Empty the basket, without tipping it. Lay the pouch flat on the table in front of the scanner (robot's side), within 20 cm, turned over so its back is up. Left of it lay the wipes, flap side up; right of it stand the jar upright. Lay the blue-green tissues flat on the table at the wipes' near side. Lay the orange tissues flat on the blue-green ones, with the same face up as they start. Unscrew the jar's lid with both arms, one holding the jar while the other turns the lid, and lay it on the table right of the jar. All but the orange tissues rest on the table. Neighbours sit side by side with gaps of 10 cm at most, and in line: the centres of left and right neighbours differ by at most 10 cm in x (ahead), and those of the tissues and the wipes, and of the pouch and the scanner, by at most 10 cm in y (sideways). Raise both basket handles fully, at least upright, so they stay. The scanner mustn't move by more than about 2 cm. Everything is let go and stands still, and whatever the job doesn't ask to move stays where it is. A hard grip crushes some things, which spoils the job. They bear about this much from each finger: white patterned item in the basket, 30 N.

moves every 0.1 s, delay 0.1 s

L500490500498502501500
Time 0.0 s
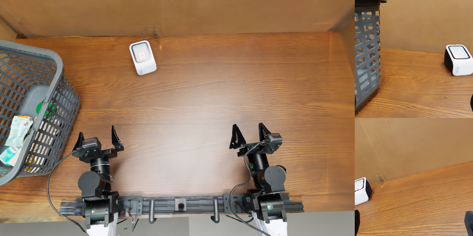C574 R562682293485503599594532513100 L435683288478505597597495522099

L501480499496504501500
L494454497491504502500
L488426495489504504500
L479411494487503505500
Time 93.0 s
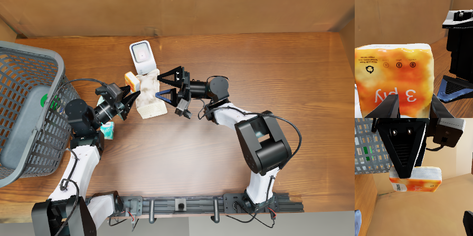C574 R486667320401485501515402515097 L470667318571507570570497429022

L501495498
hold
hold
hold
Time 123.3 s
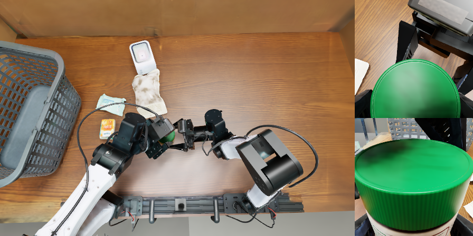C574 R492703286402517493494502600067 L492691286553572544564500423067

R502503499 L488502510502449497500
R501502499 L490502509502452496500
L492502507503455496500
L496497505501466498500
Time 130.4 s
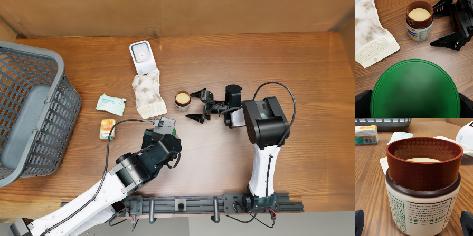C574 R516723326403517516516504599092 L493686286517571568597500476067

R568472497502517499500 L515510507498505502500
R568464499503522499500 L534517519497509502500
R566458501505524499500 L549520530498512501500
R556461502505522498500 L559522538499515501500
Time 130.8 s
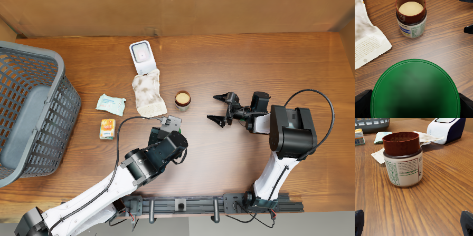C574 R540717323408519535537508593092 L499693289518575564596502471067

R548466503505519498500 L563518544501516499500
R533474503505513497500 L563518547502516498500
R523480503505509497500 L562520547503516497500
R511485503504505497500 L554520547503515497500
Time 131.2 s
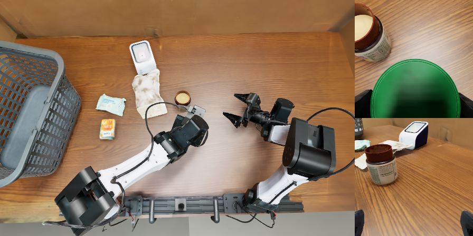C574 R555709323417518553554505584092 L519705302526576559591501458067

R505489503503503498500 L547519546504514497500
R503490504503502498500 L534515545504511497500
R503490504503502498500 L524512542505509497500
R503489504504501498500 L515512532504506497500
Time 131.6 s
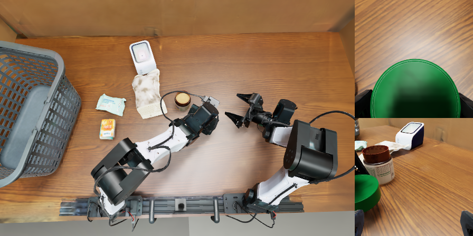C574 R556709322418518554556506583092 L532718316534575556586500448067

R502489504504501498500 L510515523504504498500
R502491504503501498500 L508517515503503498500
R502494503 L506519512503502498500
R501497502 L503515510503501498500
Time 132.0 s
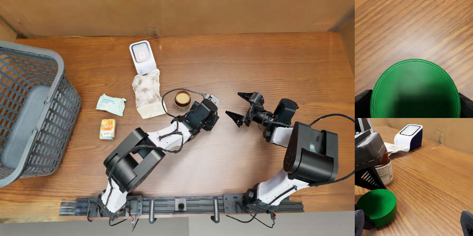C574 R557707323419518556557503582092 L535725320536573557584500447067

R501499502 L500513508
R501499502 L497508506
L497507505
R500498502 L496507505500501501519
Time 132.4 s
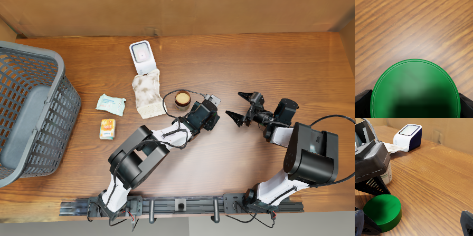C574 R557707323419518556557503582092 L536726321538572558584499447067

R500498502 L496507505500501501519
R500498502 L496506505501501501511
R500498502 L497504504
L497504503
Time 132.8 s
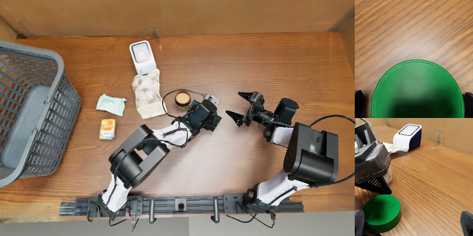C574 R557706323419518556557503582092 L535727321538572559584499446085

L497504501
L497504501
L497504500
L497504500
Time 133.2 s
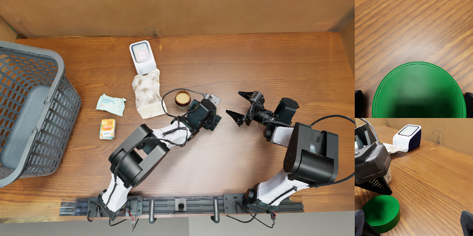C574 R557706324419518556557503582092 L535727322539571558584499445085

L498504500
L497504500
L498504500
L498504500
L498503500
L495495496
L492486492500498501500
L483467486503497504495
L478446481506496505495
L476426485515495513490
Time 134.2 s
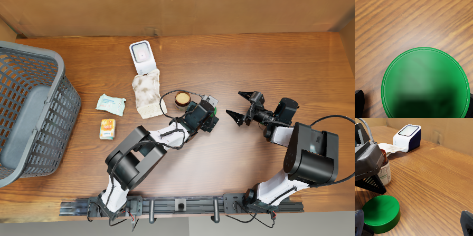C574 R557706324419518556557503582092 L528726317532576556585504447081

L480408494523495517490
L470405506526495521490
L455410519526493524490
L444420531523491524490
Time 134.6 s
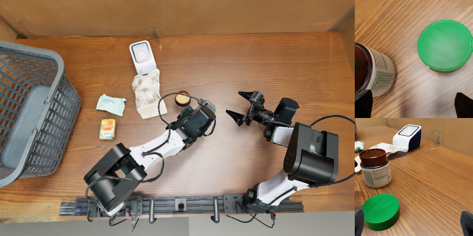C574 R557706324419518556557503582092 L516711313509574566580535451065

L437426538521489523490
L433430540519488522493
L432433538518488523500
L432433536516488523500
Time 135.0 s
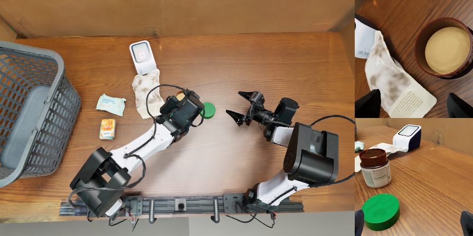C574 R557706324419518556557503582092 L495702322483566573571560462055

L431433535515488524500
L431431533514487524500
L430430532513487525500
L431429531512485525500
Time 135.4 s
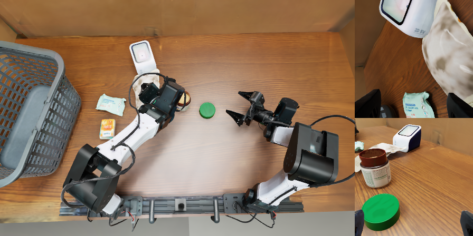C574 R557706324419518556557503582092 L470695332456553572554580474055

L430431528510484526500
L430435526507483526500
L430442524503482527500
L430446522500480526500
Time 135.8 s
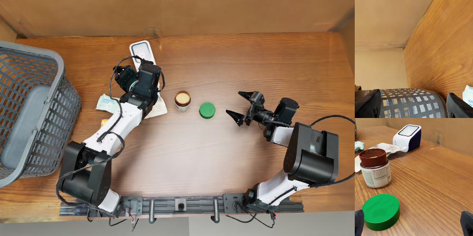C574 R557706324419518556557503582092 L446681341432534565534593488055

L431446520498479526500
L432444519498478523500
L433444517497478521500
L440447516499481516500
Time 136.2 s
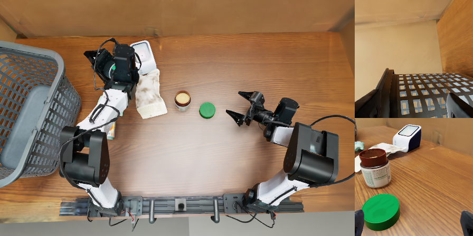C574 R557706324419518556557503582092 L421671350413514547512599492055

L447451514501484512500
L457458514504491507500
L462463514506496504500
L473467511508498502500
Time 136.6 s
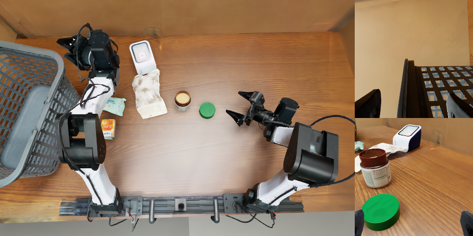C574 R557706324419518556557503582092 L402664355405504530501600491055

L481468510509500500500
L494470509509502500500
L501470508510504500500
L504472507510504500500
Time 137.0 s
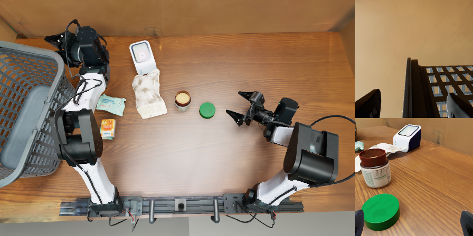C574 R557706324419518556557503582092 L394663355403503526500599490055

L504473506509504500500
L504473506510503500500
L504473506510503500500
L504476504509503500500
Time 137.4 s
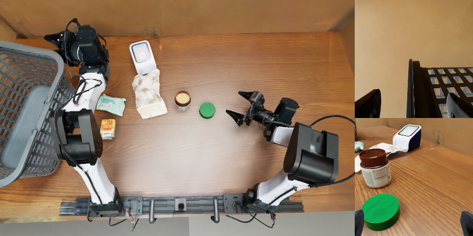C574 R557706324419518556557503582092 L394661356404502527500600492055

L503483502506502500500
L503488500504502500500
L502489499504501500500
L502490498503500500500
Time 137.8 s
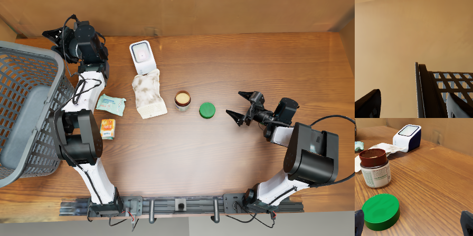C574 R557706324419518556557503582092 L394659358404501529500600495055

L501491498
L500491497
L500493497
L500494497
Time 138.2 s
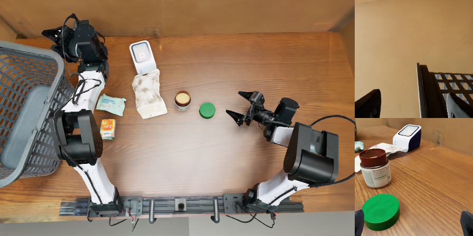C574 R557706324419518556557503582092 L394658358404501529500600497055

L500495497
L500497498
hold
hold
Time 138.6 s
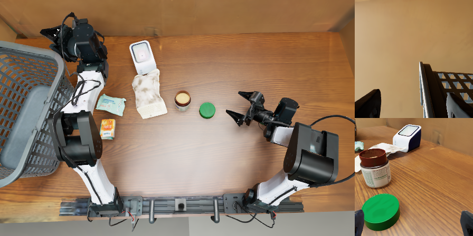C574 R557706324419518556557503582092 L394656357404500529500600498055

hold
L498501493500496500500
L497500487500491500500
L495500483500488500500
L495499481500487500500
L496499485500490500500
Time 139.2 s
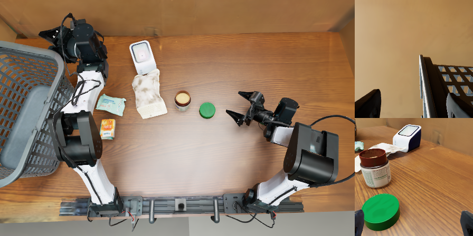C574 R557706324419518556557503582092 L394656354403500523500600498055

L497500489499493500500
L497500491499494500500
L498500492499495500500
L498497492499495500500
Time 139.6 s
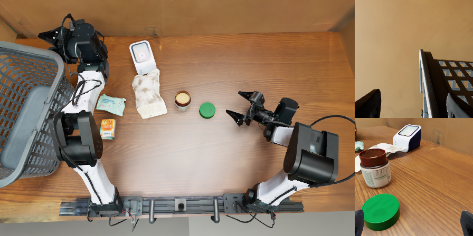C574 R557706324419518556557503582092 L394656353402500520500600499055

L497495492500494500500
L497490492500494500500
L496486492500493500500
L496487493500494500500
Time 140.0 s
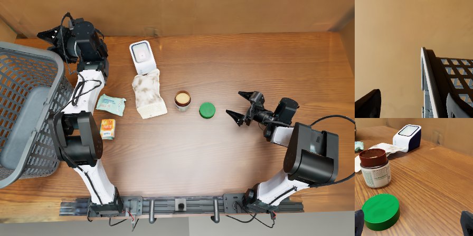C574 R557706324419518556557503582092 L394654353401500517500600498055

L497487493500495500500
L497493494499496500500
L497496496
L497497497
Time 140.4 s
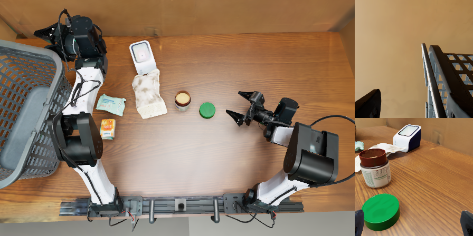C574 R557706324419518556557503582092 L394651352401500514500600498055

L498497497
L498498498
L498498498
L498498498
L498498498
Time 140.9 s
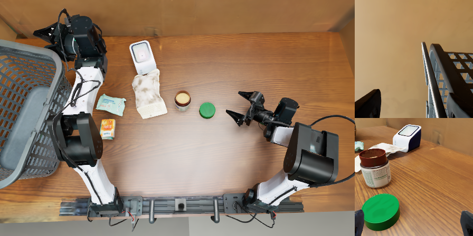C574 R557706324419518556557502582092 L394651351401500513500600498055

L498499499
L498498499
L498499499
L498499499
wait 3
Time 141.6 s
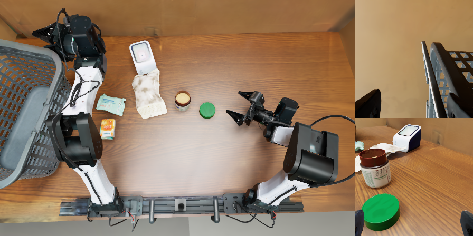C574 R557706324419518556557502582092 L393650351401500512500600498055

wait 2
L503499500500503500500
L506498500500505500500
L513494495499511500500
L520494491498515500500
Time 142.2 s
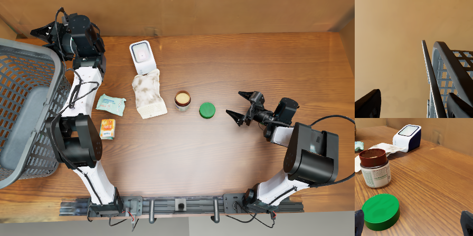C574 R557706324419518556557502582092 L393648349401500513500600499055

L525494489498518500500
L529495489498519500500
L527494486498516500500
L523492483498513500500
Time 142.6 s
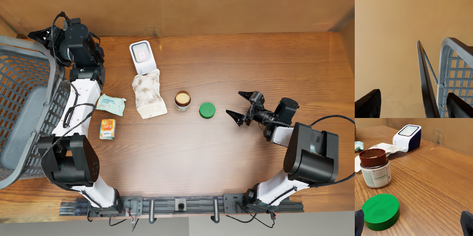C574 R557706324419518556557502582092 L398641342403500526500600501055

L515487480497509500500
L509485478496506500500
L504484477497505500500
L502485477497504500500
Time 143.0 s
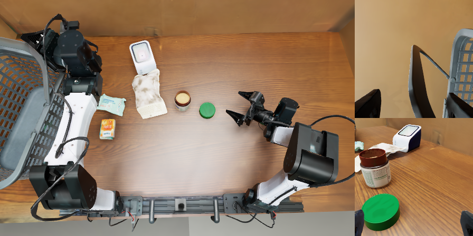C574 R557706324419518556557502582092 L401630332405499532500600502055

L500489476496504500500
L497493474495504500500
L494499472495503500500
L493504471495503500500
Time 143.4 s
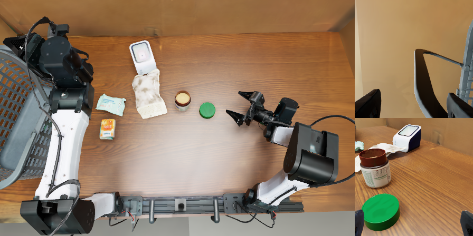C574 R557706324419518556557502582092 L400620320406498533500600503055

L494511477494503500500
L495516483494503500500
L497520494493503499500
L498523502492503499500
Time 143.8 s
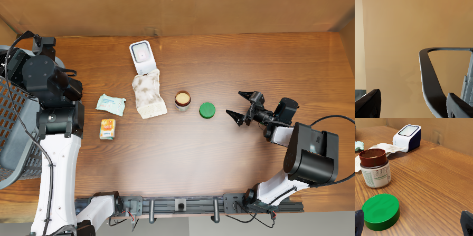C574 R557706324419518556557502582092 L397615306406498533499600505055

L499523509493503499500
L500524512493502499500
L501524513493502499500
L501524513493502499500
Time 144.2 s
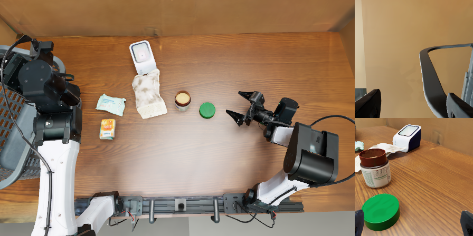C574 R557706324419518556557502582092 L397615305406498533499600504055

L501524513493502499500
L501524513493502499500
L501519512495502499500
L501514511496502500500
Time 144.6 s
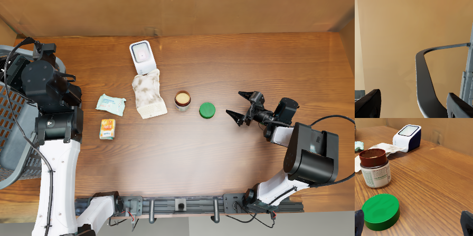C574 R557706324419518556557502582092 L397618306406499533500600502055

L501510509497502500500
L501506506
L501501503
hold
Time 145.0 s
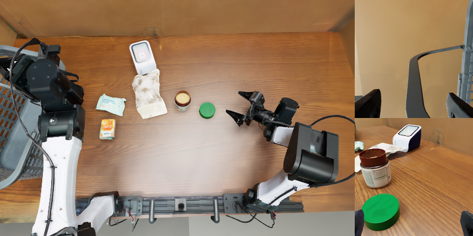C574 R557706324419518556557502582092 L397621308406501535500600498055

hold
L509499498
L517499495501501500500
L532497491506505498500
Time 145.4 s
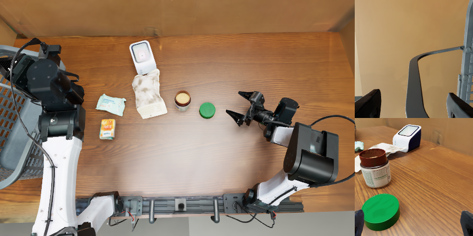C574 R557706324419518556557502582092 L399622309407501537500600498055

L541493484511508495500
L533485471525511487500
L519480462537511479500
L501482454547510468500
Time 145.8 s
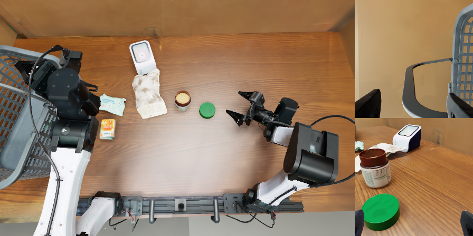C574 R557706324419518556557502582092 L410622306412503547507600506055

L493488452552512460500
L482495455554509455500
L477499459555507452500
L476508465551505451500
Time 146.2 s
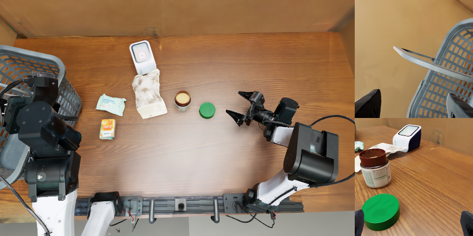C574 R557706324419518556557502582092 L402621285416513553544574551055

L477515471548505450500
L478519474547504450500
L479520476547504451500
L481521474547504453500
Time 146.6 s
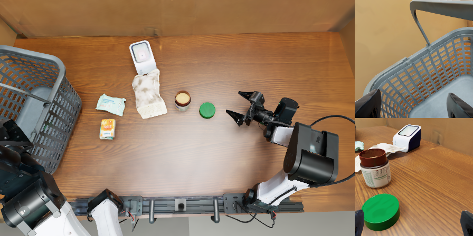C574 R557706324419518556557502582092 L389627271418525552557526578055

L481521473548504455500
L482521471548504457500
L480524469549504457500
L482525468550504459500
